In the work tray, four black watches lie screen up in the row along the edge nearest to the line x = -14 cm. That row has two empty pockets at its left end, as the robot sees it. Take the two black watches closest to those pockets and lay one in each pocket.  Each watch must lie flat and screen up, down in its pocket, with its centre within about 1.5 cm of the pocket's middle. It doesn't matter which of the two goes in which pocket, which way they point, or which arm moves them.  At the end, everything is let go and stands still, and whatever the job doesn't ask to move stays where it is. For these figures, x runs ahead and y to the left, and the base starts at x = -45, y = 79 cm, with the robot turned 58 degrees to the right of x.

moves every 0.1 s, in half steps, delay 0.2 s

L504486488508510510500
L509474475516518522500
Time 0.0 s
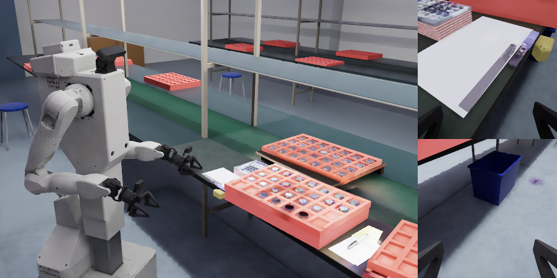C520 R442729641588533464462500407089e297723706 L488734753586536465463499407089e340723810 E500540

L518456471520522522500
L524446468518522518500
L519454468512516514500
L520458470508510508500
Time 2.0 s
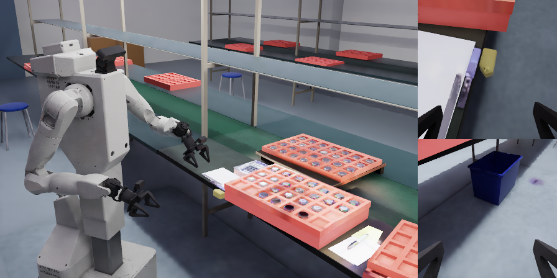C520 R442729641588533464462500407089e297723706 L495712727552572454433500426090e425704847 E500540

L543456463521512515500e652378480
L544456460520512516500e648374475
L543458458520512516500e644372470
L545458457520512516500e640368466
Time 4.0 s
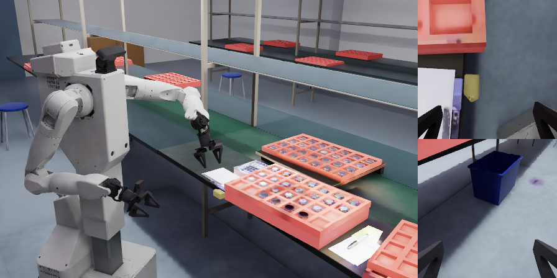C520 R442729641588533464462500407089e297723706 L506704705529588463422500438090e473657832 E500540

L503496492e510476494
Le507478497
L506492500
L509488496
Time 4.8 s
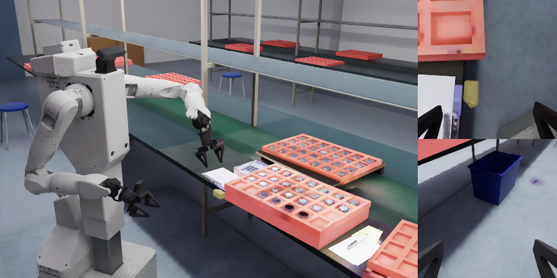C520 R442729641588533464462500407089e297723706 L508702702529588462422499438090e475651830 E500540

B505499501
B510497501
B514496500
B518495500
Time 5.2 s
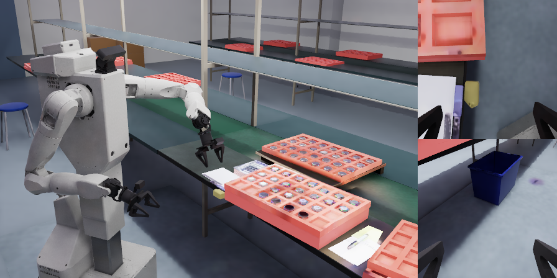C520 R443729641588533464462500407089e297723706 L508702702530588462422500438090e476651829 E500540

B519495500
B519495500
B519494500
B519494500
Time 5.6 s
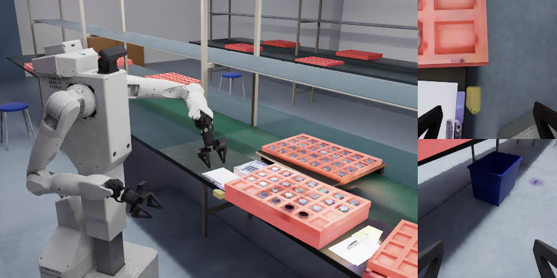C520 R446729638588533464462500407089e300723704 L511702700530588462422500438090e479651827 E500540

B519494500
B519494500
B519494500
B519495500
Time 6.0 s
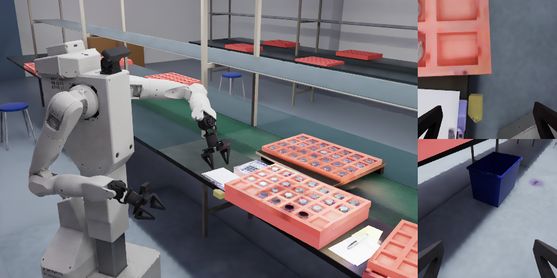C520 R449729636588533464462500407089e304723701 L515702697530588462422500438090e482651824 E500540

B519495500
B519495500
B519494500
B519494500
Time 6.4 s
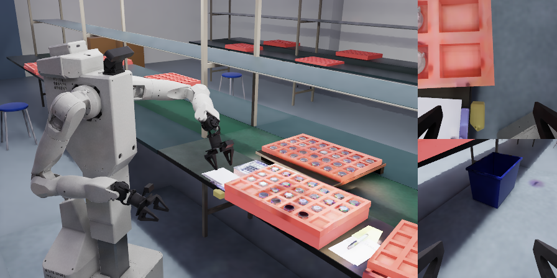C520 R453729633588533464462500407089e308723698 L519702694530588462422500438090e486651821 E500540

B519494500
B519494500
B519494500
B518494500
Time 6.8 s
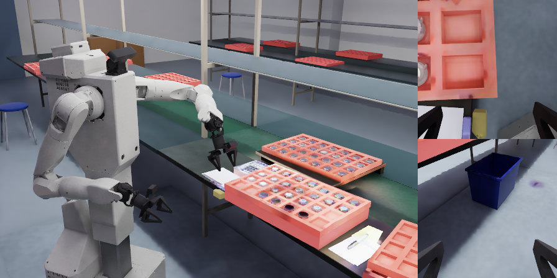C520 R458729629588533464462500407089e312723694 L523702691530588462422500438090e491651818 E500540

B518494500
B518495500
B519495500
B519495500
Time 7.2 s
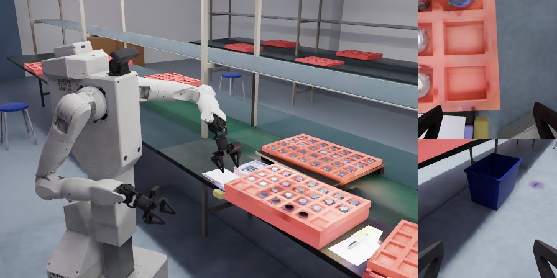C520 R461729626588533464462500407089e315723692 L527702688530588462422500438090e494651815 E500540

B519494500
B519494500
B519494500
B519494500
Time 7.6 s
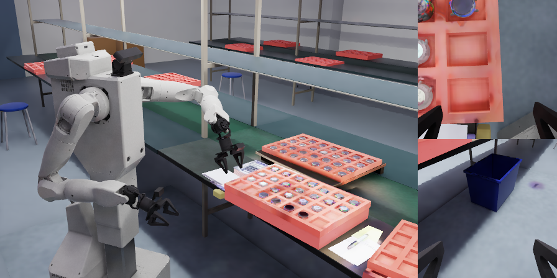C520 R465729623588533464462500407089e320723688 L531702685530588462422500438090e498651812 E500540

B519494500
B519494500
B519494500
B519495500
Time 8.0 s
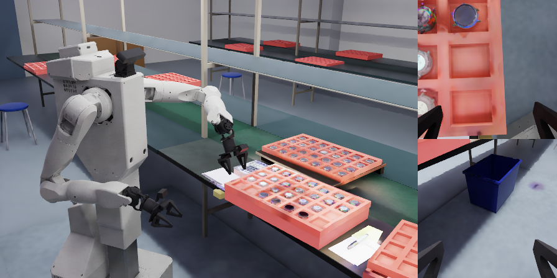C520 R469729620588533464462500407089e323723685 L535702681530588462422500438090e502651809 E500540

B519495500
B519495500
B519494500
B519494500
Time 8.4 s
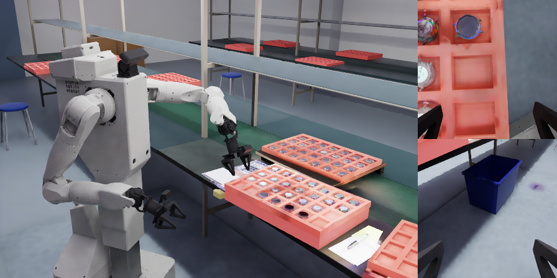C520 R473729617588533464462500407089e327723682 L539702678530588462422500438090e506651806 E500540

B519494500
B519494500
B519494500
B519494500
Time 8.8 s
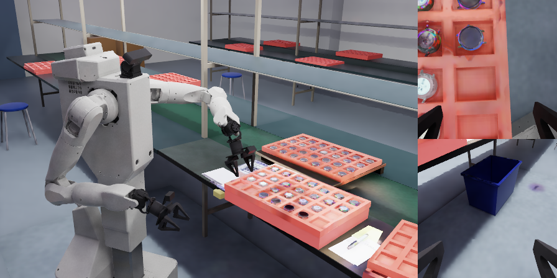C520 R477729614588533464462500407089e331723679 L543702675530588462422500438090e510651803 E500540

B519494500
B519495500
B514496500
B509497500
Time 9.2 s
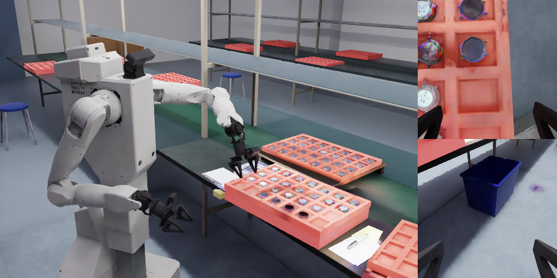C520 R481729611588533464462500407089e335723676 L546702672530588462422500438090e514651800 E500540

hold
hold
hold
hold
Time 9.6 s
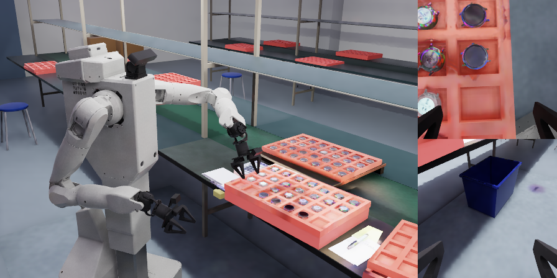C520 R483729609588533464462500407089e337723675 L549702671530588462422500438090e516651798 E500540

L511508489500498500462
L520514481500498500462
L537518463500498500476e520480459
L545518451e524472444
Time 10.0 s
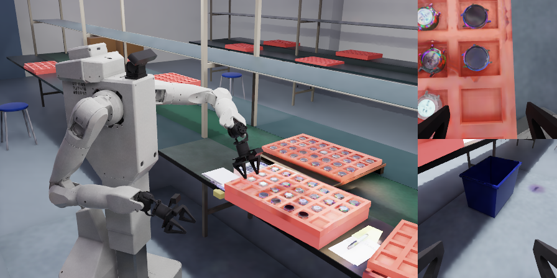C520 R483729609588533464462500407089e337723675 L549702670530588463422500437075e516651798 E500540

L542502456
L546490450
L548502448497498499500
L552512452e515492442
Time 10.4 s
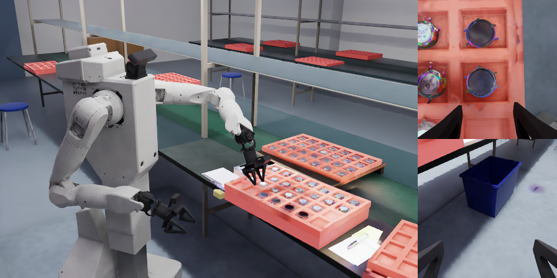C520 R483729609588533464462500407089e337723674 L558707663530588464423500436050e520648788 E500540

L545512451e515490442
L540506455500498500500
L536502457
L521500472
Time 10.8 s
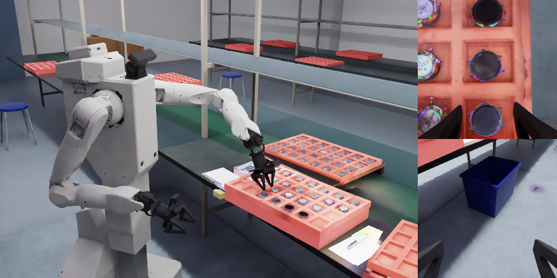C520 R483729609588533464462500407089e337723674 L567710655530588464424500435050e522648778 E500540

L515506479
L514510481
L517512484
L510506492
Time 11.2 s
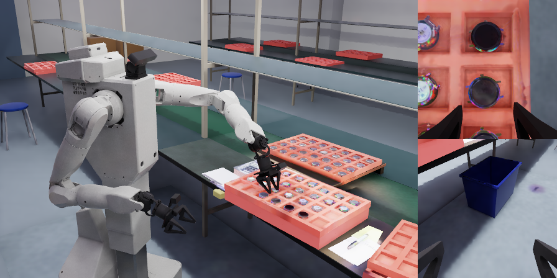C520 R483729609588533464462500407089e337723674 L572710649531588463425499434050e523648771 E500540

L497510493
L497516497
L497518499
L496520500
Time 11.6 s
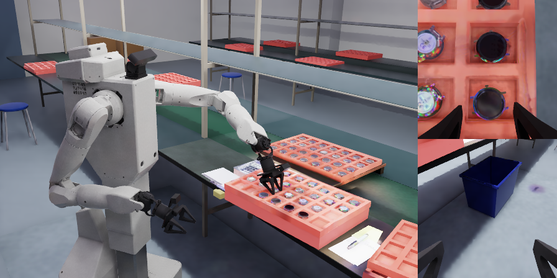C520 R483729609588533464462500407089e337723674 L575710647532587463425500434050e523648769 E500540

L496518500
L496516500
L497512499
L497508499
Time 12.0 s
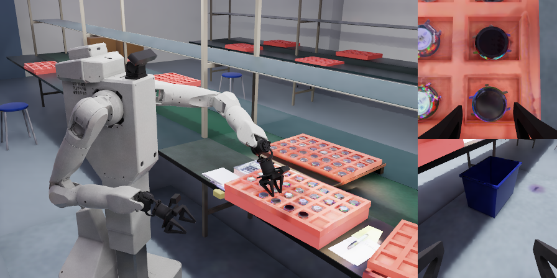C520 R483729609588533464462500407089e337723674 L575714648532588464425500434050e523649769 E500540

L497506497
L497504497
L497504499
L497504499
L497504499
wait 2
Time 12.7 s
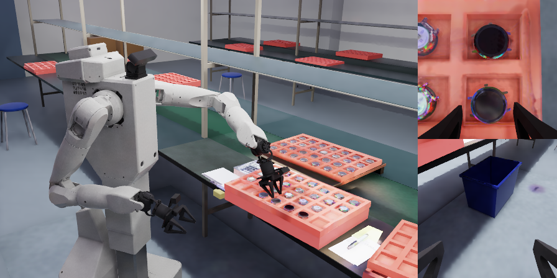C520 R483729609588533464462500407089e337723674 L574715647531588464425500434050e523650769 E500540

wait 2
L501506497
L500512496
L498514494
L496514495
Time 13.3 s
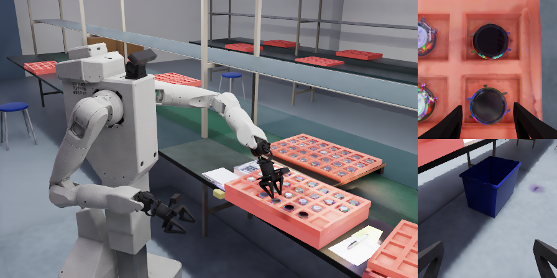C520 R483729609588533464462500407089e337723674 L575715647531588464425500434050e523650768 E500540

L497514497499502498500
L500510500
L501512502
L498512501
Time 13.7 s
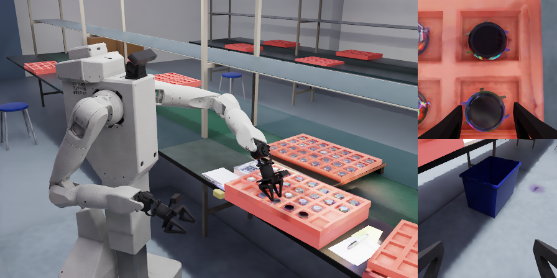C520 R483729609588533464462500407089e337723674 L574718646532587463424500435050e523652767 E500540

L501512502
L498510501
L500504500
hold
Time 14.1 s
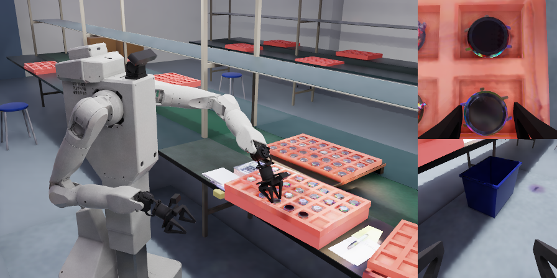C520 R483729609588533464462500407089e337723674 L574720646532587463424500435050e523652767 E500540

hold
hold
L500502500501500502484
L500502500500500500484
L497502499500500500491
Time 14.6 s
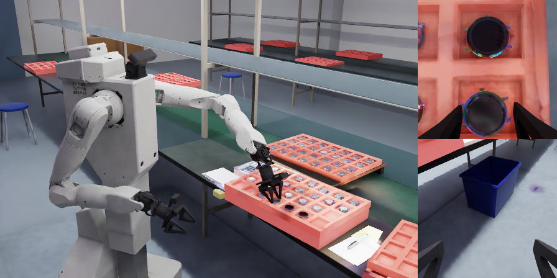C520 R483729609588533464462500407089e337723674 L574720646532587463424500435047e523653767 E500540

L496502500501500502493
L496502502501500502493
L496502500500500500493
L500492494500500500504
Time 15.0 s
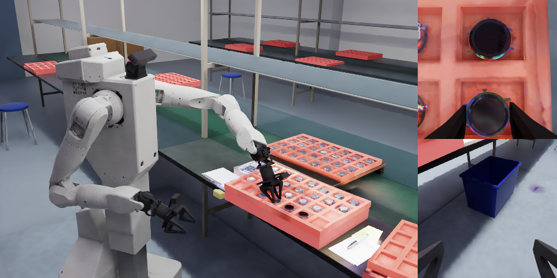C520 R483729609588533464462500407089e337723674 L575720646532587463424500435042e523653767 E500540

L505484491501500502490
L502470490
L502454490497500499504
L494446507
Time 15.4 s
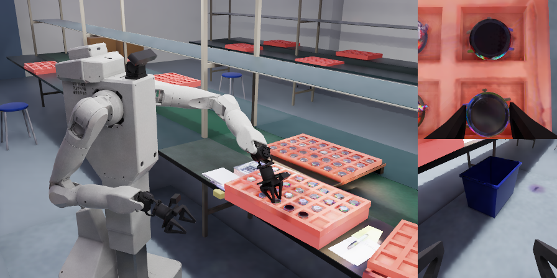C520 R483729609588533464462500407089e337723674 L575720646532588464425500434042e523652767 E500540

L487440521
L474450541
L473462559501500497490
L473474555499500498504
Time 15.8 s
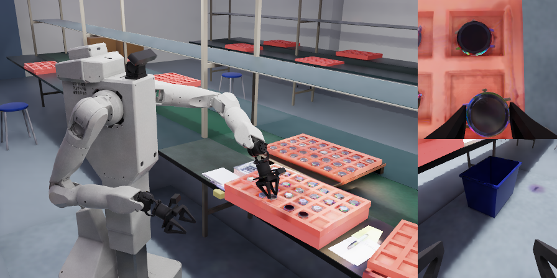C520 R483729609588533464462500407089e337723674 L570714646531588463424499435042e523650770 E500540

L470478552
L463480557
L455482558500498500490
L480486541
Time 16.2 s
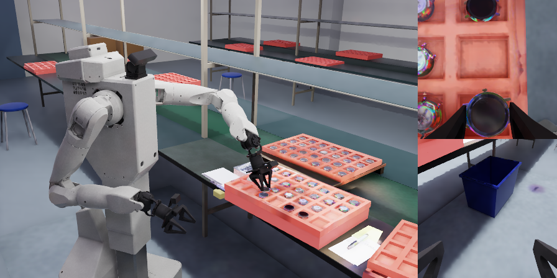C520 R483729609588533464462500407089e337723675 L562711657530588463423500436042e522648781 E500540

L481488538499498498504
L477490542
L463492541
L483494533
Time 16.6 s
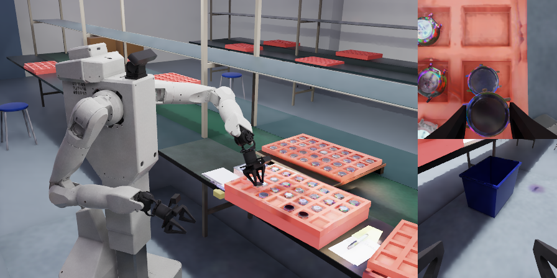C520 R483729609588533464462500407089e337723674 L556709665531588464424500435042e519647791 E500540

L492502527499498498490
L493504520
L488506518499500498504
L492502512
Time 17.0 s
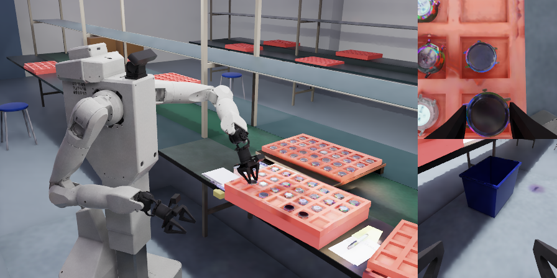C520 R483729609588533464462500407089e337723674 L551709671531588464424499435042e517647797 E500540

L503502507
L508504503
L507504501
L504506500
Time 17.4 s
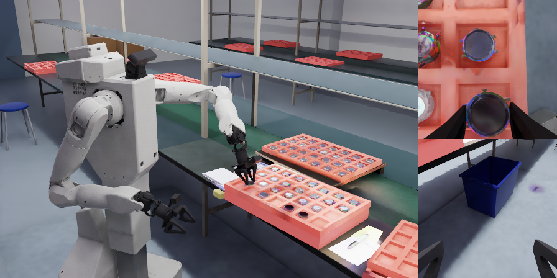C520 R483729609588533464462500407089e337723674 L549712673530588464424500435042e516648799 E500540

L506506498
L508502499
L507502501
L506496500
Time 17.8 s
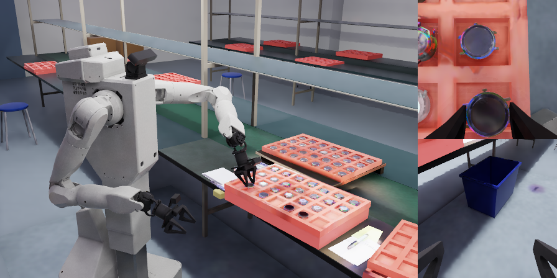C520 R483729609588533464462500407089e337723674 L549715674531588464424500435042e516649799 E500540

L506492500
L508492499
L508492499
L508490499
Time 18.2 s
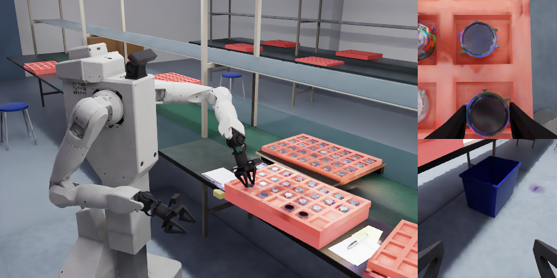C520 R483729609588533464462500407089e337723674 L549716674531588464424500435042e516650799 E500540

L506492500
L504496500
L503498501499500498490
L503504501500498500504
L501510502
L501510502
L499512503500498500490
L498514501
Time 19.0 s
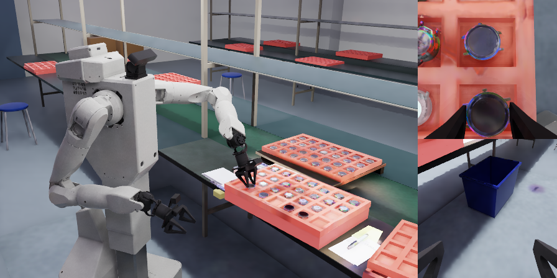C520 R483729609588533464462500407089e337723674 L550716674532588464424500435042e516650799 E500540

L498512501500500500504e494518502
L498512501e494518502
L496516502
L499512503
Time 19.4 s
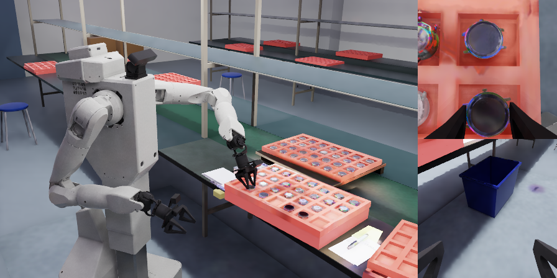C520 R483729609588533464462500407089e337723674 L550718674532587463425500434042e515651799 E500540

L500508500
L497506499500500500514
L497504499500502500510
L497502499500502500506
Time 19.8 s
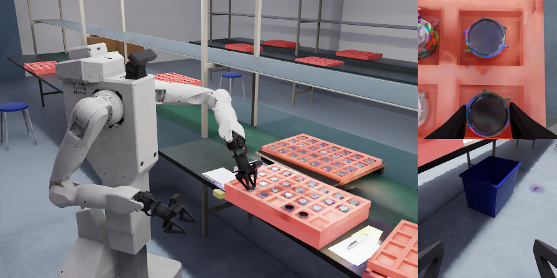C520 R483729609588533464462500407089e337723674 L550719674533587464425500433042e515653799 E500540

hold
hold
hold
hold
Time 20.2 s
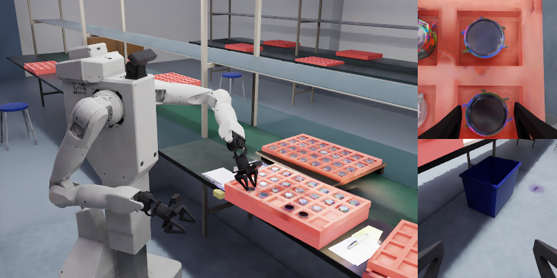C520 R483729609588533464462500407089e337723674 L550719674532587463425500434051e515653799 E500540

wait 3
L504490498
L505482496
L505470496
L505458496
L519450483
L526448470
L537464454
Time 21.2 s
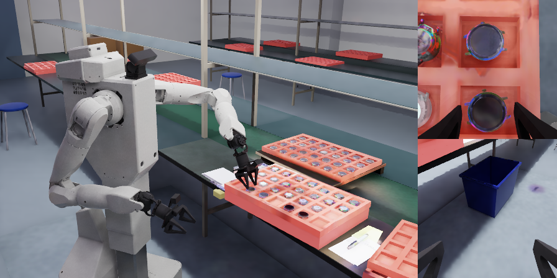C520 R483729609588533464462500407089e337723674 L550716674532588464425500434051e516652798 E500540

L543480447
L537490454500502500500
L526500463
L521506472e511490469
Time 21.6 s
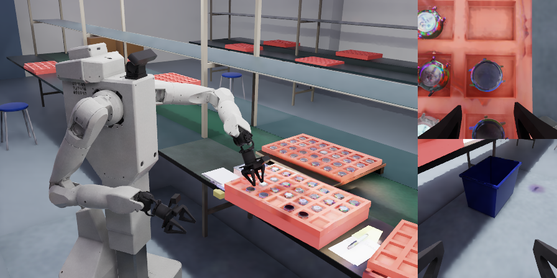C520 R483729609588533464462500407089e337723674 L557710667532587464425500433051e518650792 E500540

L519510479e509490475
L517502484
L509504490
L505508496
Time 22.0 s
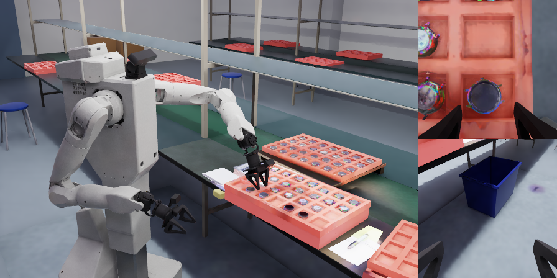C520 R483729609588533464462500407089e337723674 L561712661531588464424500435051e520649786 E500540

L504510498
L503514501
L498516501
L499514498
